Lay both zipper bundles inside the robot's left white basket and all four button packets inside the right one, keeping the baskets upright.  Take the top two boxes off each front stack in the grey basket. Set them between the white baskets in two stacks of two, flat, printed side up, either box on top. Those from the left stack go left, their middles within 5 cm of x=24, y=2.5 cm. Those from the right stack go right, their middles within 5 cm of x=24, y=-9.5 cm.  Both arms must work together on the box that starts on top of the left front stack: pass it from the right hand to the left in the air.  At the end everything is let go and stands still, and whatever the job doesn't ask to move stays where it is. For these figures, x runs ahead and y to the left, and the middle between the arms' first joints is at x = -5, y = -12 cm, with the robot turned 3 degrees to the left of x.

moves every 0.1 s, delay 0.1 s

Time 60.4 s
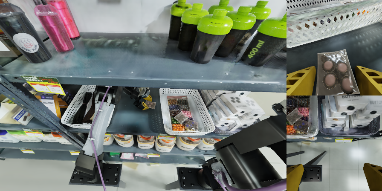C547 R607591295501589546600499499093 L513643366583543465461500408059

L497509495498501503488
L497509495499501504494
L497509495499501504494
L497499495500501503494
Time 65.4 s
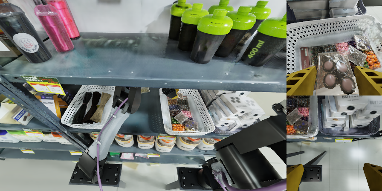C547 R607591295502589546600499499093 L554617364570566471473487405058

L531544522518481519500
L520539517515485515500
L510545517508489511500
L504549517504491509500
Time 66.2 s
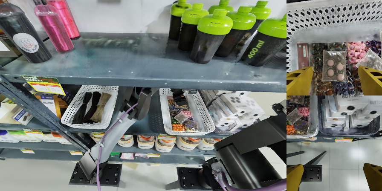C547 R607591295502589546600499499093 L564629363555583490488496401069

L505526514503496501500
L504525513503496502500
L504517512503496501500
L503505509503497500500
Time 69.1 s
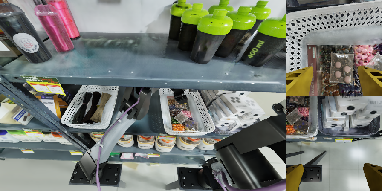C547 R607591295502589546600499499093 L565626366559581495491501400069

L479496472473519483500
L469491486478518478500
L464484496483517473500
L460481510490513468505
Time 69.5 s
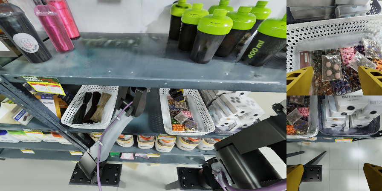C547 R607591295502589546600499499093 L560619364570566474476488404069

L458480519495510466505
L453489528498505466500
L451490535501500465500
L446511536499495473500
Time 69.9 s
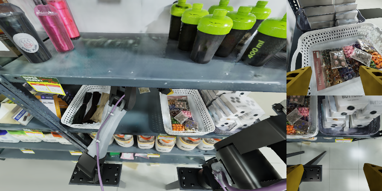C547 R607591295502589546600499499093 L545613374585543470470494405073

L444522538499490480500
L449532538503487490500
L456540537507484498500
L466537536510482506500
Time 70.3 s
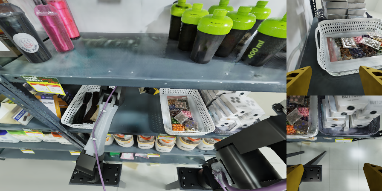C547 R607591295502589546600499499093 L527626388593530481482494402073

L471532538512480512500
L472517539511478515500
L470507539508477516500
L468497530504479512500
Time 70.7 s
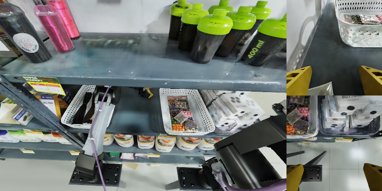C547 R607591295502589546600499499093 L518640396591542500501498400073

L466494523501482509500
L474494511499488505500
L485493505499493503500
L493494500500497501500
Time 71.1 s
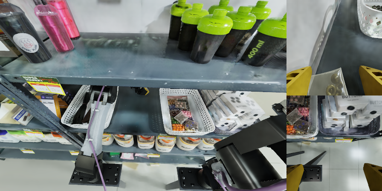C547 R607591295502589546600499499093 L510641404585550515517501401073

L497494497
L497493497
L497494496
L498493497
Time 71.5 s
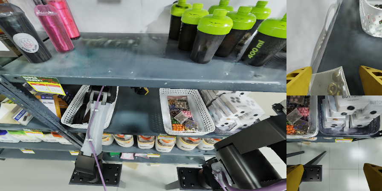C547 R607591295502589546600499499093 L509641404585550516519501402073

L498494499
L499496501
hold
hold
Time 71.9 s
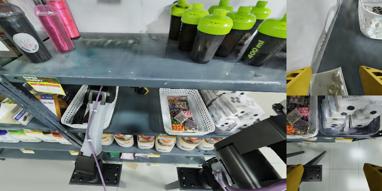C547 R607591295502589546600499499093 L509639403585550517519502402073

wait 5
L513509481497509504500
L527517464494518508500
L534518461491518516500
L540518464489515523500
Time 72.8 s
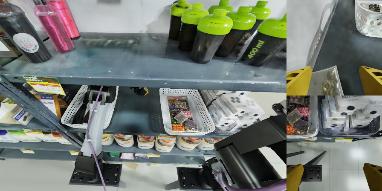C547 R607591295502589546600499499093 L510638400584553512514501401073

L528524472487507529515
L509533478485500533515
L487537487485492535508
L475535494486487536500
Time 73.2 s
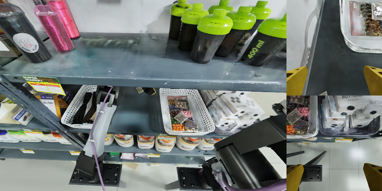C547 R607591295502589546600499499093 L522633397571570506506503400088

L468531498487482534500
L466527501489480532500
L466527500489477528500
L466527501490475525500
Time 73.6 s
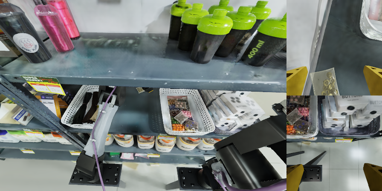C547 R607591295502589546600499499093 L512632401548587515523504403088

L466529503490473519500
L466527508492472514500
L464528503491476510500
L462529497490480507500
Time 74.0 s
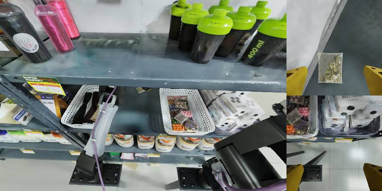C547 R607591295502589546600499499093 L504633403530593521545505411088

L469528494491486505500
L480520495494492504500
L495505500499496503500
L502499503
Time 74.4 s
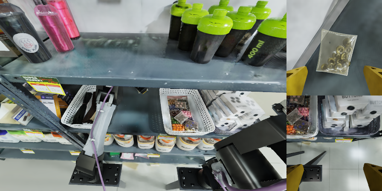C547 R607591295502589546600499499093 L495640402523596516558499418088

L502499501
L502499501
L503499501
L504499501
